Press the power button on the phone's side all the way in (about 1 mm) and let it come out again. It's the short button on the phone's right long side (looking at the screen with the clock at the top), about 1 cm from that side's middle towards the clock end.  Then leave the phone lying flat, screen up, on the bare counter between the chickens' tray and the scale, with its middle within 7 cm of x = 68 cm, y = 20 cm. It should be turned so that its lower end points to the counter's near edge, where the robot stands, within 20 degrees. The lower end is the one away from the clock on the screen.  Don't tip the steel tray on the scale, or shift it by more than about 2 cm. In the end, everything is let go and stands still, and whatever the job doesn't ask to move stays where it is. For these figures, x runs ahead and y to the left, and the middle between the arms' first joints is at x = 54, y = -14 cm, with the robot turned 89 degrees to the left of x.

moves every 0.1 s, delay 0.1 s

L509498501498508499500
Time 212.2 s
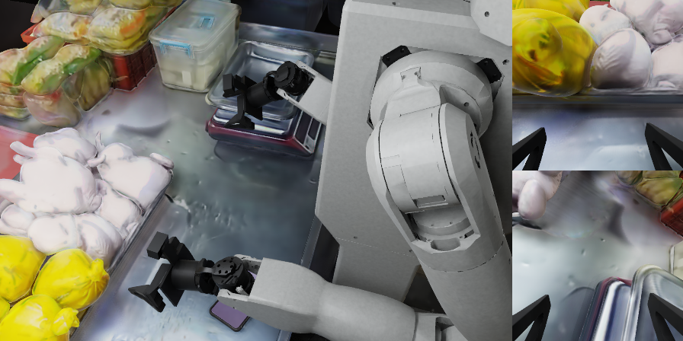C545 R477689492423560523496461592088e607701436 L439705380411534531532497595089e592695333

L517495503496515499500
L522494500495519499500
L523495498494519499500
L523497501495519498500
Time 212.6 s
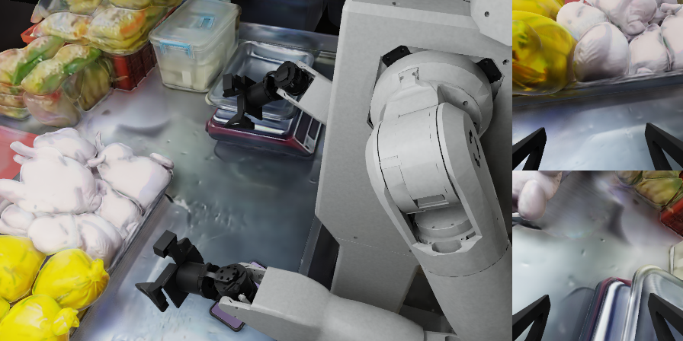C545 R477689492423560523496461592089e607701436 L445704381420538546550500587089e591692321

L523497501495519499500
L523498501495519499500
L523498501494519499500
L523498502494520499500
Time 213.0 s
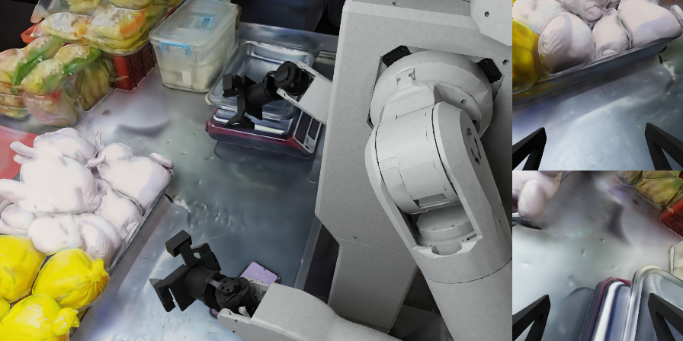C545 R477689492423560523496461592089e607701436 L454704382435544562571503571089e588686303

L523498501495520499500
L523499500495519499500
L523500501495519499500
L523501502495519499500
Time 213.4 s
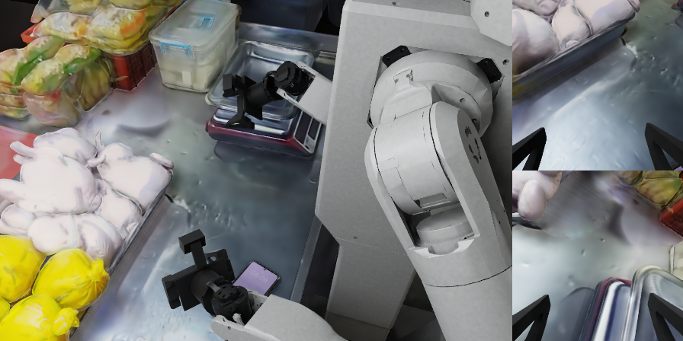C545 R477689492423560523496461592089e607701436 L464704382455550574587505549089e582679287

L523502502495519499500
L523503501495520499500
L522505501495520499500
L521506501495520499500
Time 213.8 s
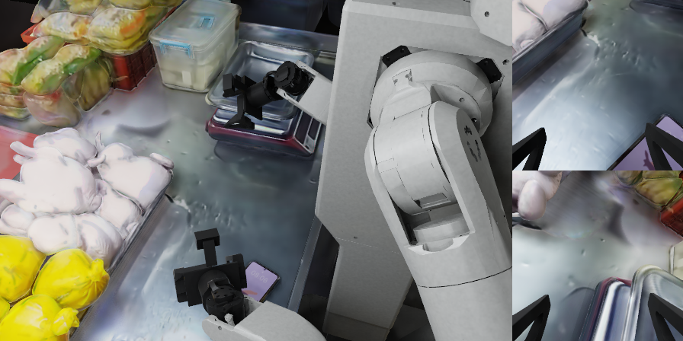C545 R477689492423560523496461592089e607701436 L473705383477555580597506524089e573671275

L521508501495519498500
L519508500495519499500
L517508500495519500500
L515511500495519500500
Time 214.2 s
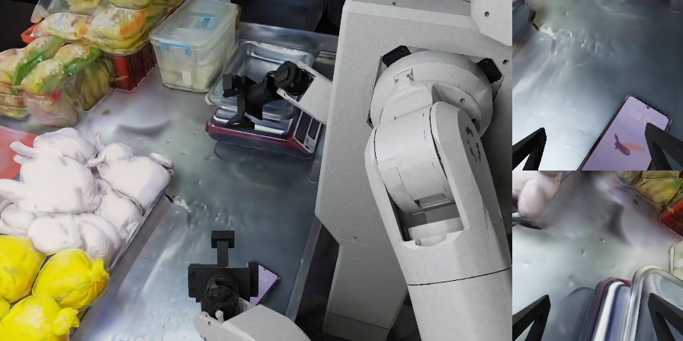C545 R477689492423560523496461592089e607701436 L483708384501560580600502498089e562665267

L514512500495519500500
L510514500495519500500
L508515500495519500500
L500508500498512501500
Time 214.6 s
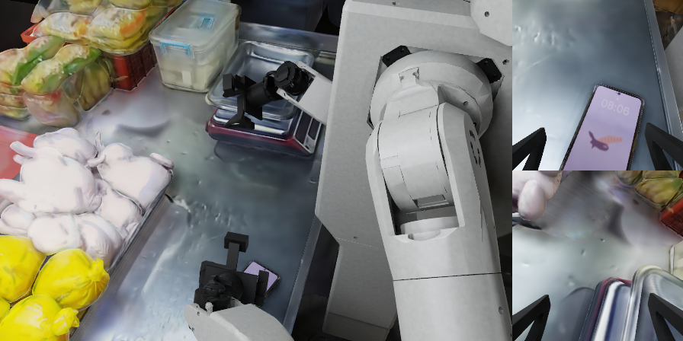C545 R477689492423560523496461592089e607701436 L491715384523565572596498471089e550663264

L496506499498510501500
L499509499498511501500
L504513500497512500500
L496505501499506501500
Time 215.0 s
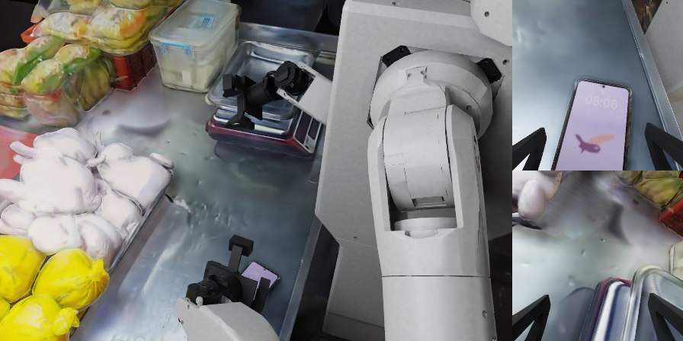C545 R477689492423560523496461592089e607701436 L494719384536567565590495456089e542664265

L494503501499505501500
L498505500499507500500
L500507500499507500500
L496505501499506501500
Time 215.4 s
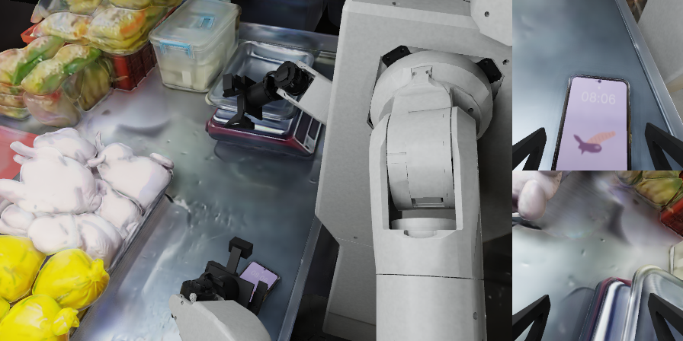C545 R477689492423560523496461592089e607701436 L494722384541568560586493449089e538665267

L497506501499507501500
L498506501499506500500
L496502502500503501500
L497499501
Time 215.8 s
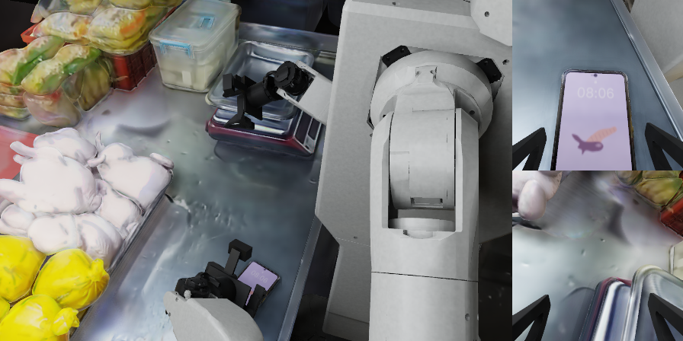C545 R477689492423560523496461592089e607701436 L494724383546569556582492443089e534667269

hold
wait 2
L501502502500502500500
L502505503500503500500
L502504504500503500500
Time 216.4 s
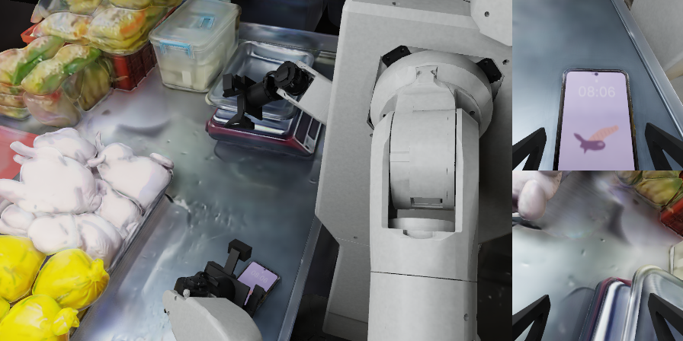C545 R477689492423560523496461592089e607701436 L494725384547569555580493441089e534667269

L499504503
L499505501
L499506501
L502505499
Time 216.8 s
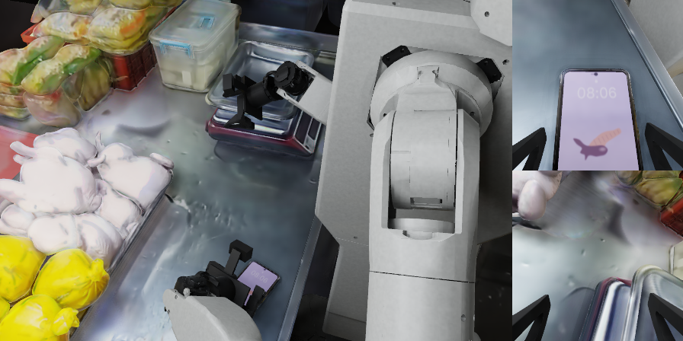C545 R477689492423560523496461592089e607701436 L494727384548570554579492440089e534669271

L504503498
L506502496
L505504496501500501500
L504505497
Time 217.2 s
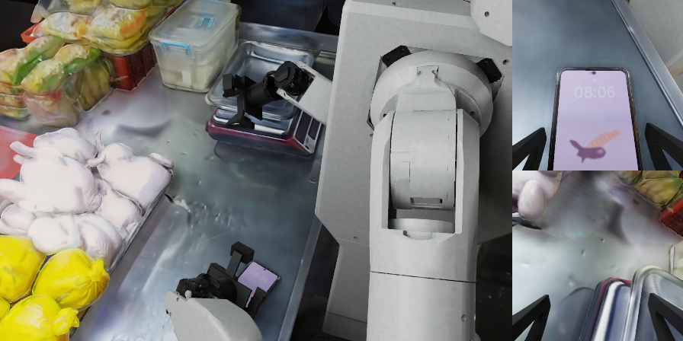C545 R477689492423560523496461592089e607701436 L495728384548569554579493440089e534669271

L501505499502500503500
L498504500504500505500
L500503500503500504500
L502502499
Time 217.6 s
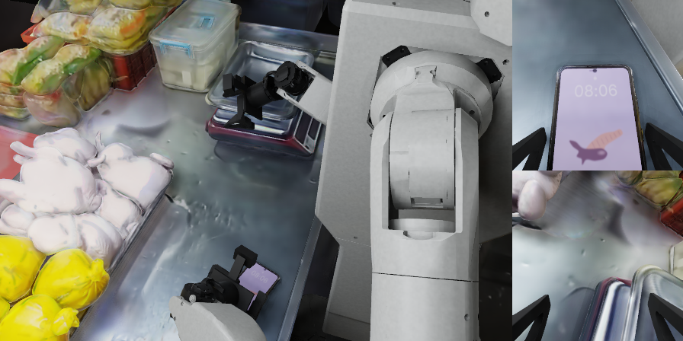C545 R477689492423560523496461592089e607701436 L495730384544569557580499439089e536668270

hold
hold
hold
L500500499500500500487
L500500499500501500487
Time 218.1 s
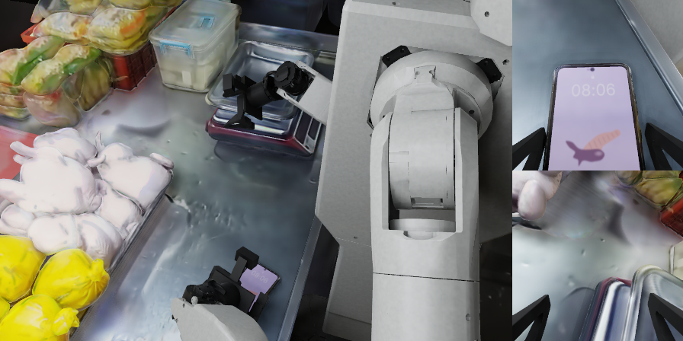C545 R477689492423560523496461592089e607701436 L495730384544569557580500440086e537668269

L500500499500501500493
L500500500500500500495
L500500500500500500495
L500500500500500500495
L500500500500500500505
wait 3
L500500500500500500514
L500500500500500500508
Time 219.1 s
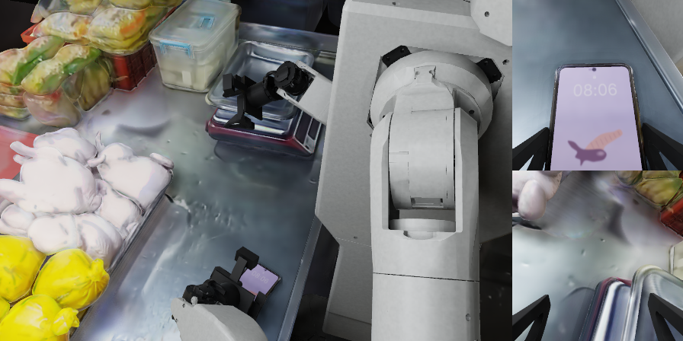C545 R477689492423560523496461592089e607701436 L495730384544569557579500439083e537668269

L500500500500500500506
hold
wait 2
L493499491
L488499485
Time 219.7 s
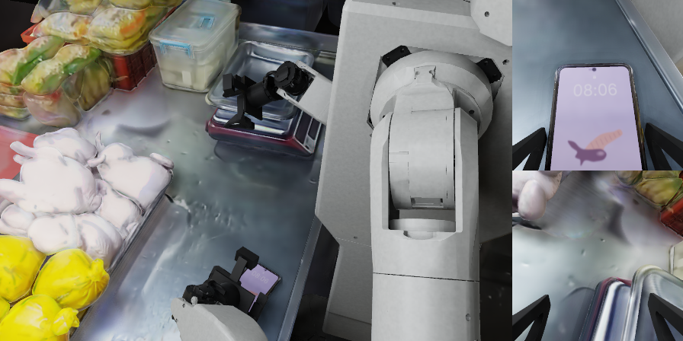C545 R477689492423560523496461592089e607701436 L495730384544569557579500439088e536668269

L486499482
L492501487
L499503494
L501505498
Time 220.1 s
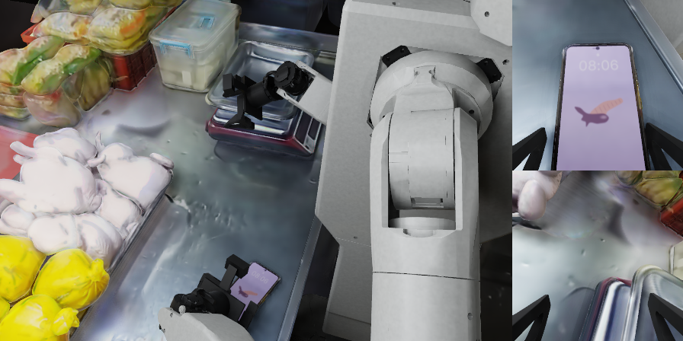C545 R477689492423560523496461592089e607701436 L490729378543570557579501439088e535665267

L501504499500500499470
L501502500500500499470
L501500501500500499478
L501500501500500500478
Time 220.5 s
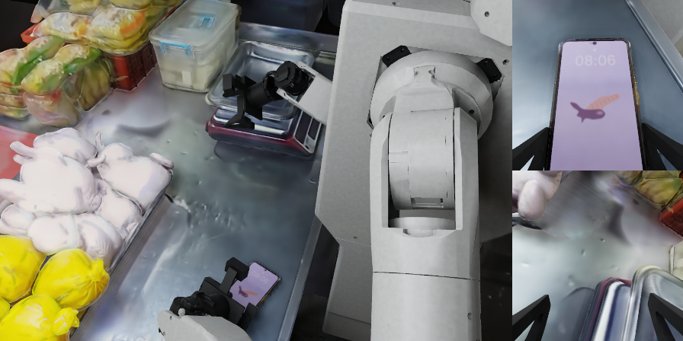C545 R477689492423560523496461592089e607701436 L490730377543570557579500439081e535665267

L502500500500500499478
L502490500
L501478501
L500481502
L499489501
L500498500
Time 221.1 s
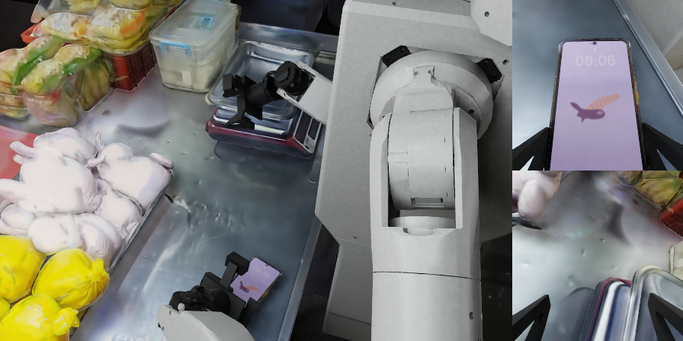C545 R477689492423560523496461592089e607701436 L491726377544570557579499439081e534663266

hold
L501498502
L501498502
L500498501
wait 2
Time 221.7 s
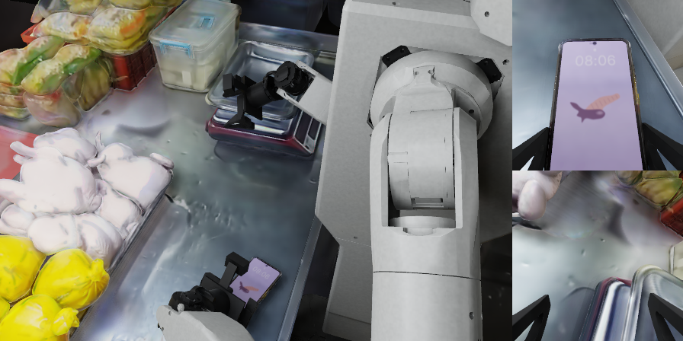C545 R477689492423560523496461592089e607701436 L491726377544570557579499439081e535663265

hold
L499495504500492501490
L498492507500483500490
L501493510500480499490
L506499510500481498490
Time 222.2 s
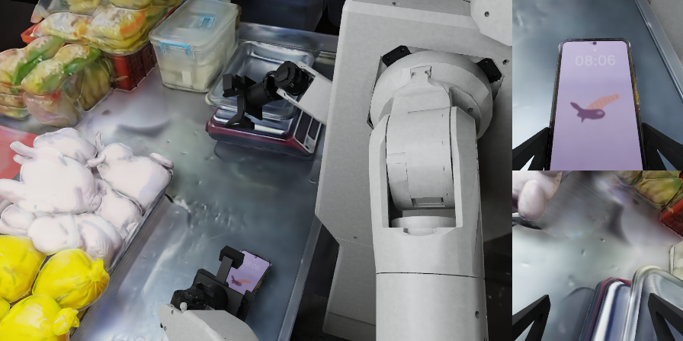C545 R477689492423560523496461592089e607701436 L487723380533570563588501453081e538662264

L503500513500480499490
L501499515501480499490
L502500515501481499490
L501500515501480499490
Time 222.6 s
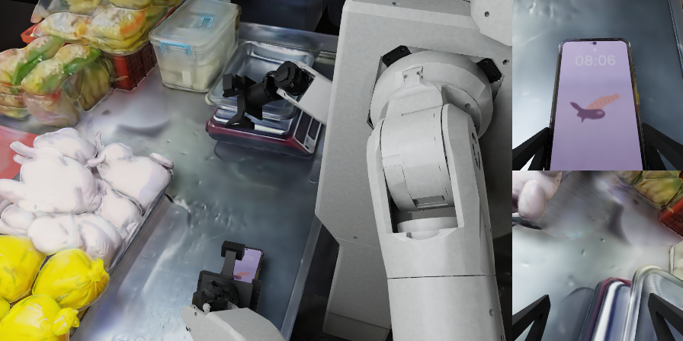C545 R477689492423560523496461592089e607701436 L487723384515571569598500478081e548664265

L500501515501480499490
L500502515501480499490
L500503515501480500490
L499503515501480500490
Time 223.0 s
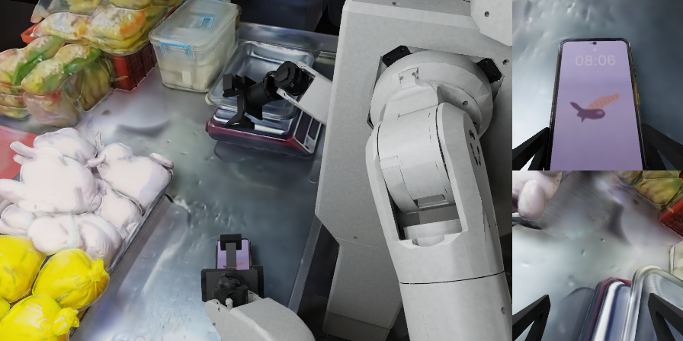C545 R477689492423560523496461592089e607701436 L486723389495571571600500507081e561670272

L499503515501480500490
L498504515501480500490
L499505515501480500490
L500506515501480500490
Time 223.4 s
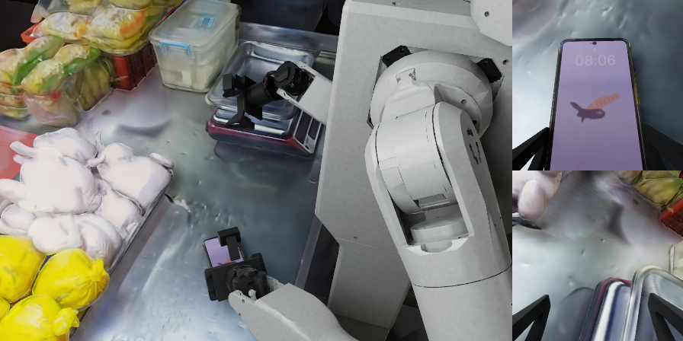C545 R477689492423560523496461592089e607701436 L484725393475571566594501535081e576677283

L500508513501479500490
L499509511501479500490
L500510507501487500490
L502511504501495499490
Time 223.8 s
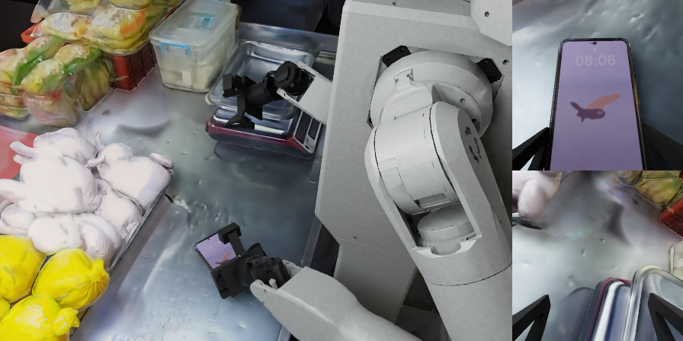C545 R477689492423560523496461592089e607701436 L483728397458570558581500558081e590683298

L501510501
L498507499
L498505499499500501514
L499504499499500501510
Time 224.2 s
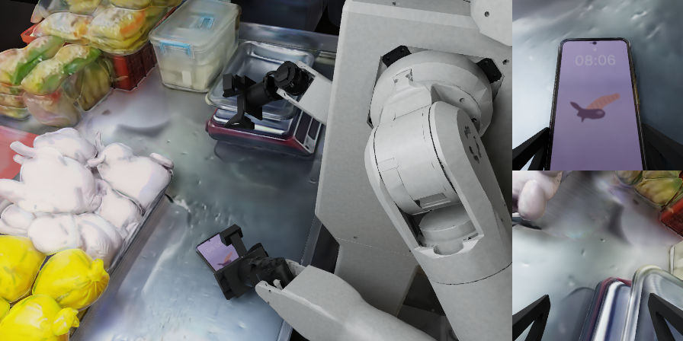C545 R477689492423560523496461592089e607701436 L484730398457570558580499560081e594683302

L500503499499500500509
L501503500
L500503499
L500503499
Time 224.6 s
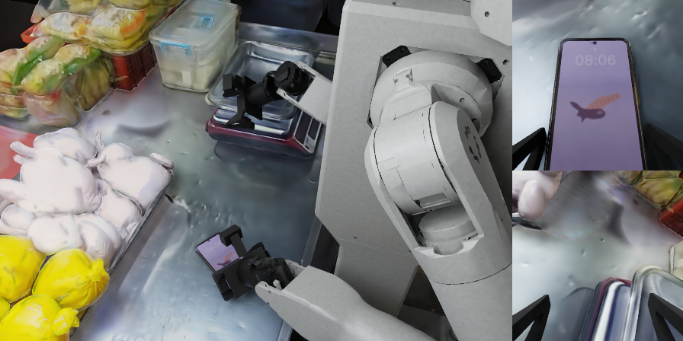C545 R477689492423560523496461592089e607701436 L484731398457570558580499560089e594683302

L500502499
L500489500
L500476500
L500479500
L499489500
hold
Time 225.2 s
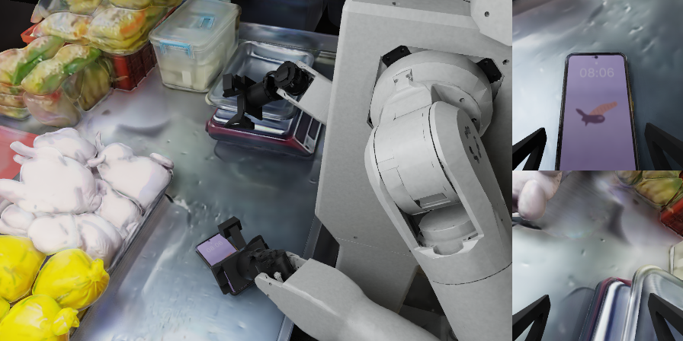C545 R477689492423560523496461592089e607701436 L484724399456569557580500561089e593683301

hold
hold
hold
L501498500496507502500
L501495500493514504500
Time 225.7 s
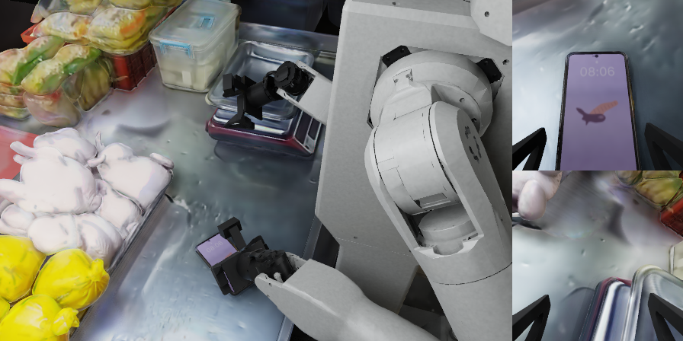C545 R477689492423560523496461592089e607701436 L484725398458570557580500560089e592683300

L498493498491518506500
L493490497491517507500
L495492499491517507500
L498492500491518506500
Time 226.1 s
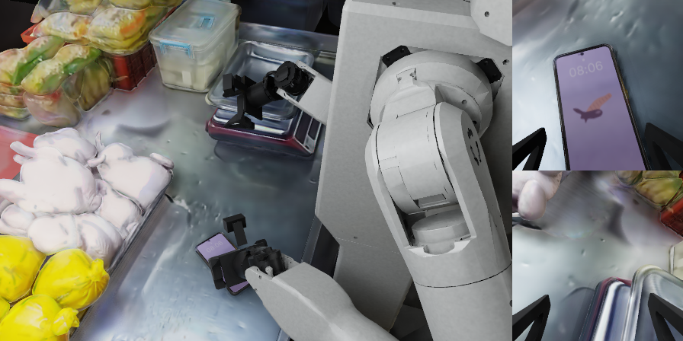C545 R477689492423560523496461592089e607701436 L485723398466574558591510540089e577681288

L496492499491518506500
L494491498491517506500
L493491498491517506500e454490483
L494491499491517506500e457490486
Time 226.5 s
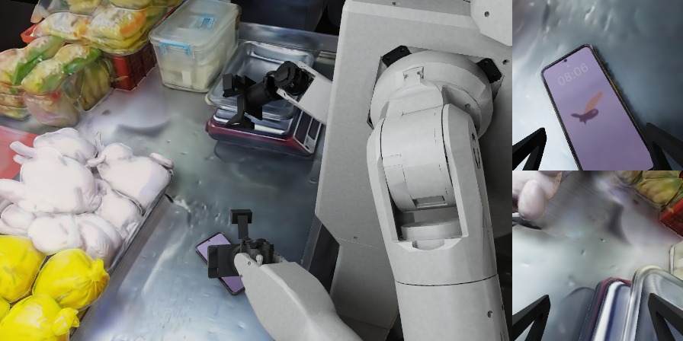C545 R477689492423560523496461592089e607701436 L485721398476580556597519514089e559677278

L494491500492517507500
L496491501492517506500
L493490499491517507500
L491489500492517507500
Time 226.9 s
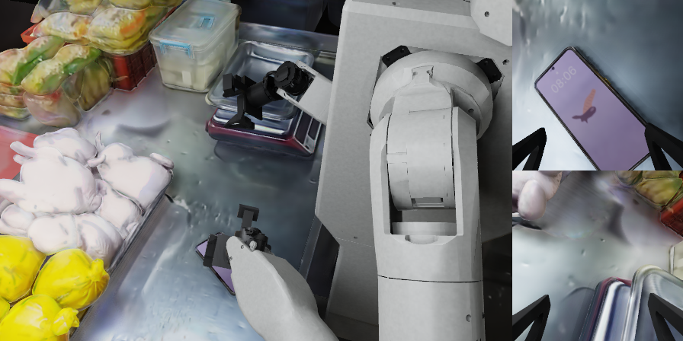C545 R477689492423560523496461592089e607701436 L486719398484585550596525488089e542673274

L490490502492517507500e464493500
L490493502492517507500e469496504
L492498503493517507500
L495501503493517505500
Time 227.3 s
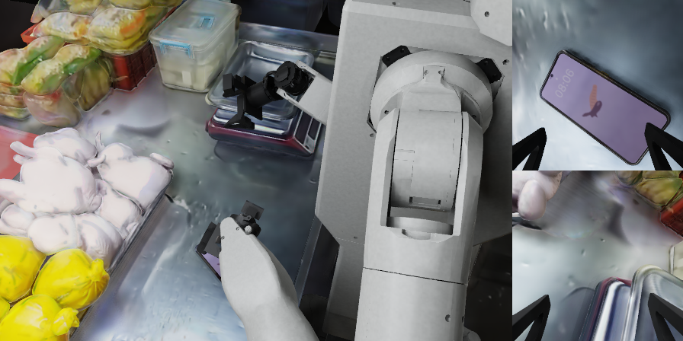C545 R477689492423560523496461592089e607701436 L484717398489589544588529462089e528670273

L493504499491517506500
L491503500492517507500
L492502502493517506500
L494503501492516506500
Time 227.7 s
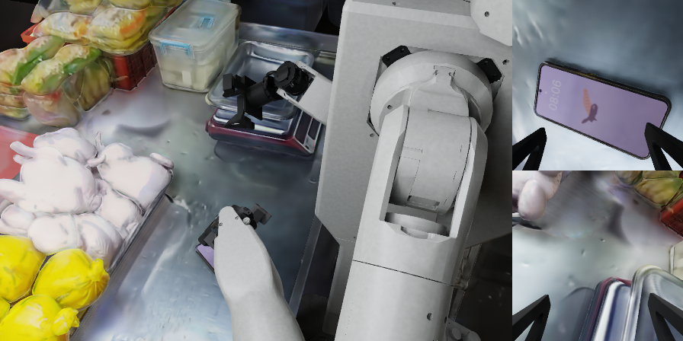C545 R477689492423560523496461592089e607701436 L484719399493593535574528439089e518669275

L494503501492516506500
L494502503493517506500
L495503503493517505500
L496503503492517505500
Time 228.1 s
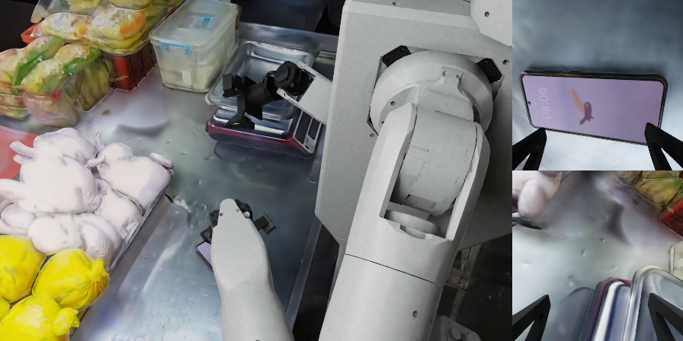C545 R477689492423560523496461592089e607701436 L484722397494597525555524420089e511668278

L497501504494530508500
L496498505497542510500
L494496503498547511500
L492497499497547512500
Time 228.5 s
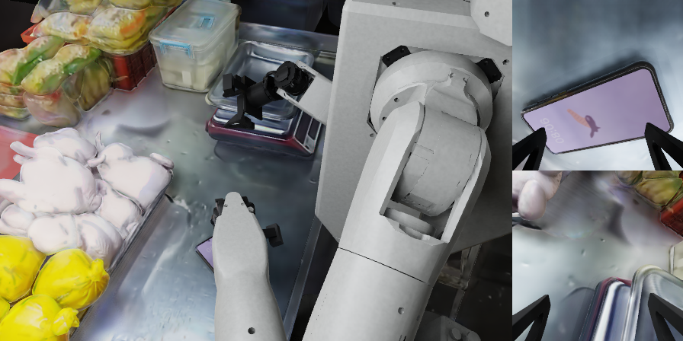C545 R477689492423560523496461592089e607701436 L485723399495598521510521403089e505667281

L493497499497547512500e487488498
L496498500497548511500e487489499
L497498500497548510500
L499499499496549510500
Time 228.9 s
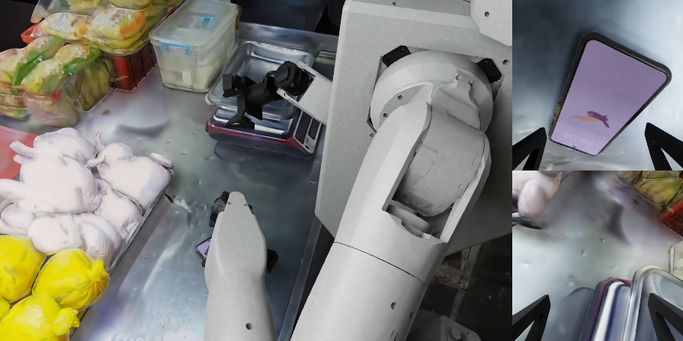C545 R477689492423560523496461592089e607701436 L484723399494598521444515418089e500662280

L493497499497529508500
L493497499499508504500e490492500
Le494494500
hold
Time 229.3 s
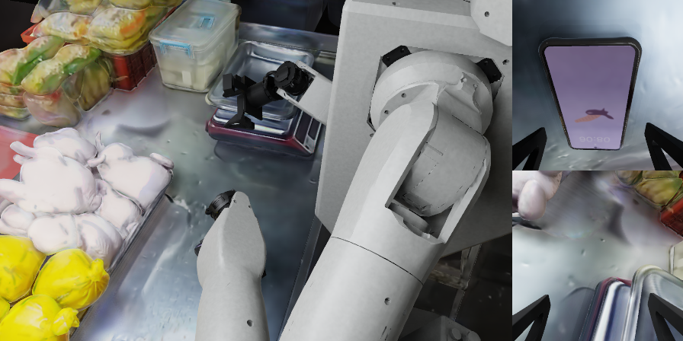C545 R477689492423560523496461592089e607701436 L483722399493598521419507441089e496659280

L498498500
L498499501
hold
hold
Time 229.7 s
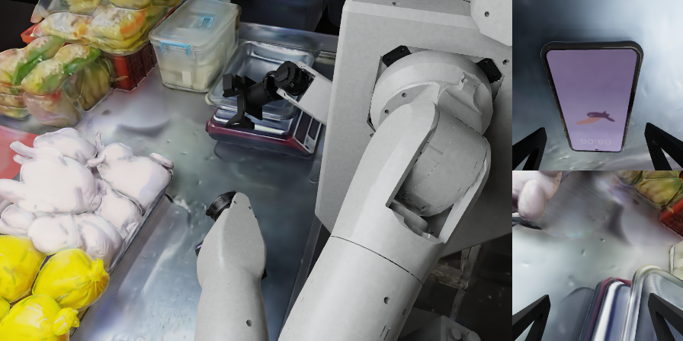C545 R477689492423560523496461592089e607701436 L483722399493598521419507441089e495658280

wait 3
L500503500
L500506500
L499507499e489491501
L500507499e486488502
L496505500500499500500
